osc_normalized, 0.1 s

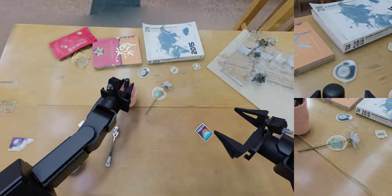R 378 -150 198, 69 59 -42, 65 -76 -1, 98. L 542 150 127, 86 -43 -29, -44 -90 0, 35. Camera 303 104 617, 35 -4 -94, -4 -100 3

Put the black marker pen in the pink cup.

[0.000, 0.000, 0.000, 0.000, 0.000, 0.000, -1.00, -0.015, 0.009, 0.007, 0.000, 0.000, 0.000, 0.28]
